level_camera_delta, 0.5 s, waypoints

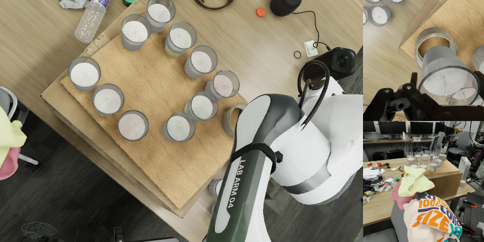R 369 708 104, 0 98 17, -100 0 0, 68. Camera 1114, 25 96 12, 97 -26 0

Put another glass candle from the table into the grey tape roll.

R502504508498502500459
